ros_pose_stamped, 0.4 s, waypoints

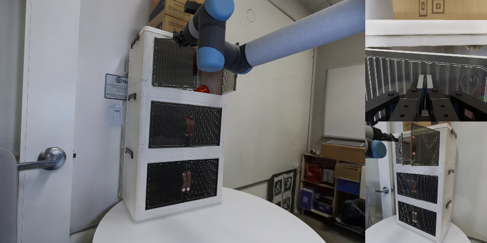R 774 142 750, 97 -24 -1, -24 -97 0, 1. Camera 148 546 456, 83 -56 -2, -56 -83 6
pose: {position: {x: 0.7741, y: 0.1419, z: 0.7502}, orientation: {x: 0.704, y: -0.087, z: 0.700, w: 0.086}}
gripper: {position: 0.0011}

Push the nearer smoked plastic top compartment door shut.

pose: {position: {x: 0.7984, y: 0.1254, z: 0.7526}, orientation: {x: 0.705, y: -0.063, z: 0.703, w: 0.062}}
gripper: {position: 0.0004}
